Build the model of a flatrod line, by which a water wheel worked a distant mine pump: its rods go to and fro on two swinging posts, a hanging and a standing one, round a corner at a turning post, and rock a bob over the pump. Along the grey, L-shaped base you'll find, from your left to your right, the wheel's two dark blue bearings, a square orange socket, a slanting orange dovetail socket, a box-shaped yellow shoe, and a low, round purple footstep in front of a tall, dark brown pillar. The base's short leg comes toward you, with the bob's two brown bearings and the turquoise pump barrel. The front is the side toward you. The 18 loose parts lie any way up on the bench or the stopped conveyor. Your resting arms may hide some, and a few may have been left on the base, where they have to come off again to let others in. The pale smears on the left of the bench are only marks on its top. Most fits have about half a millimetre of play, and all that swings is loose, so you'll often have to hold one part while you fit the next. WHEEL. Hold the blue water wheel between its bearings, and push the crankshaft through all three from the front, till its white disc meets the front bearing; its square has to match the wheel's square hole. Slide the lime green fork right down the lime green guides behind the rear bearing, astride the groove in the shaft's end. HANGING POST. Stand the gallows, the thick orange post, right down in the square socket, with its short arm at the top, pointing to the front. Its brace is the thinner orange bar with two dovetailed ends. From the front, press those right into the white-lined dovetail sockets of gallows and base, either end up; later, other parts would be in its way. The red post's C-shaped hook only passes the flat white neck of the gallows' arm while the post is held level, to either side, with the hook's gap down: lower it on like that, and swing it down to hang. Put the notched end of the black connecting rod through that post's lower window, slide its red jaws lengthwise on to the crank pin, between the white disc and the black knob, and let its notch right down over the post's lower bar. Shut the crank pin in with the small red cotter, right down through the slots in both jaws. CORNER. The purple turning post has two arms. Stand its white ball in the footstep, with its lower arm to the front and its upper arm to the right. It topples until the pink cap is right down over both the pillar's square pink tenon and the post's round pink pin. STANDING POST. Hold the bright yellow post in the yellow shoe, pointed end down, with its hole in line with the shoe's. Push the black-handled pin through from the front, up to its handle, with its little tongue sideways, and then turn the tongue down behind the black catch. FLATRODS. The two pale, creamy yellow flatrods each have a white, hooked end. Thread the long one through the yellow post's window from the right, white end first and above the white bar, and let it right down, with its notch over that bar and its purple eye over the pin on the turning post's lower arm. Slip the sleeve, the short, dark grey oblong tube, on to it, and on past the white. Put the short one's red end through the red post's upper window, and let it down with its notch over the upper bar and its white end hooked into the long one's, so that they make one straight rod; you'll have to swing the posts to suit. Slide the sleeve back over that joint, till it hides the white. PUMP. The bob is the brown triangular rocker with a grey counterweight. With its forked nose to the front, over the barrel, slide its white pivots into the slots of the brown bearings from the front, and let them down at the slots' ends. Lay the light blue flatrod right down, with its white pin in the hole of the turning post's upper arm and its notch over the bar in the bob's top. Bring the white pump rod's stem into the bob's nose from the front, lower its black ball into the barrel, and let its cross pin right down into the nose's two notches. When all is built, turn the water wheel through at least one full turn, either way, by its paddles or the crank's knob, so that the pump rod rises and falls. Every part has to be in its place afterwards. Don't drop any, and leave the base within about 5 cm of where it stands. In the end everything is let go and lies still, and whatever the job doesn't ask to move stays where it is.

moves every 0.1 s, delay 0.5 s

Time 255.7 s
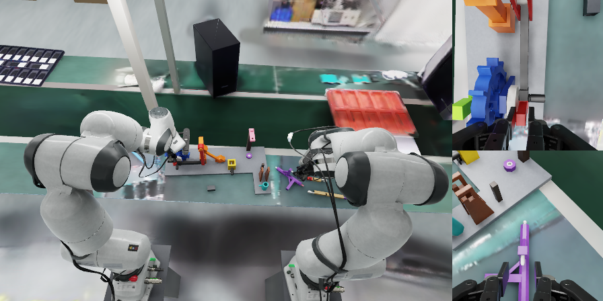C558 R590772391462587532563499578035e590621310 L439766402502600501505501400021e418621317

L500496500
L500497499
L500497498
L500497498
L500497498
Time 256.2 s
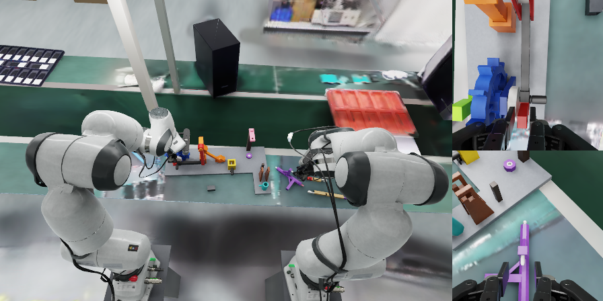C558 R590772391462587532563499578035e590621310 L439767403502600502505502400022e418621318

L499497498
L499497498
L499497498
L499497498
L499497498
L499498498
L499499497
L499500497
L500500498
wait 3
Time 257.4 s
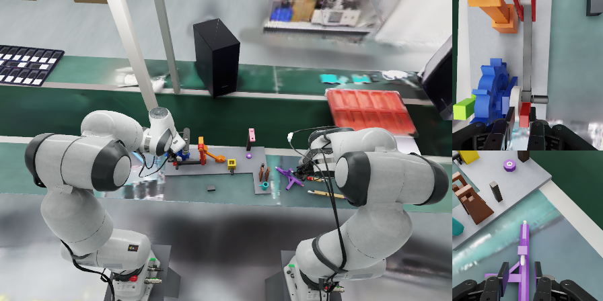C558 R590772391462587532563499578035e590621310 L440766404502600503504503400022e418621317

R496507502 L500497500
R493514505 L500493500
R488525509 L500486500
R484537513 L500481499
R485541515 L502469499499502500523
R489542517 L504459499499503500523
R495535515 L520444504499511500523
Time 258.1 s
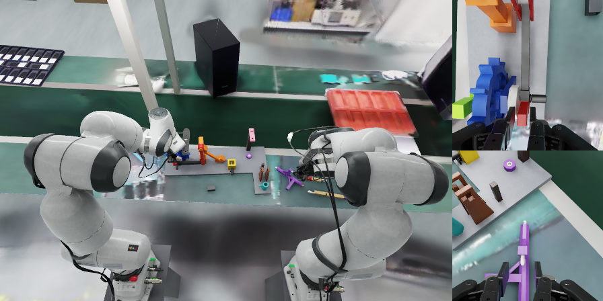C558 R590772391462587532563499578035e589621311 L439766403502600503504503400022e418621316

R498526513 L535433509499519500511
R500518510 L554429515499527499500
R501513508 L567431518499532499500
R500512507 L577441522498535499500
R500512506 L583451525498537499500
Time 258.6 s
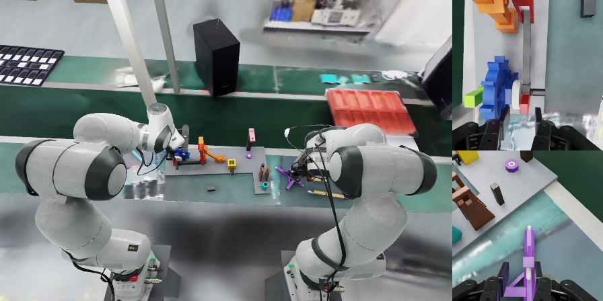C558 R585778393460586532563500578035e589624317 L439757403501600503503503400040e417619310

R501512505 L587463529497539499500
R501511504 L590472534497540500500
R501507503500500499464 L592484539497541501500
R501503502500500499464 L595493542496541501500
R500500500500500500465 L598503543496542502500
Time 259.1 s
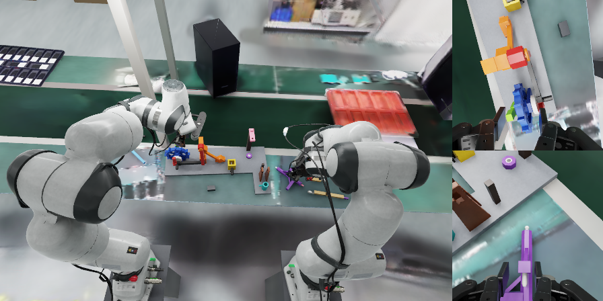C558 R584781395460586532563500578035e588626321 L458731407499600505469505405046e419617302

R500497500501500500482 L599510544496542502500
R500497499501500500485 L599522545496542502500
R500497499500500500485 L598531544496541501500
R500497499500500500485 L588544542496537501500
R500497499 L578554539496534501500
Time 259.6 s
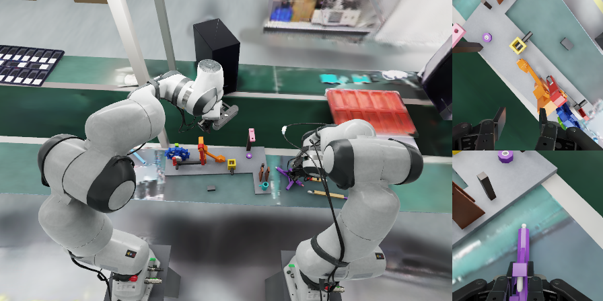C558 R585785396462587532563499578017e588628324 L490716415500600507427504431046e426621312

R500497499 L556552531496525500500
R500497499 L539545525496518499500
R500497499 L521530518497511499500
R499497499 L510516512497506499500
R499497499 L505507507497504499500
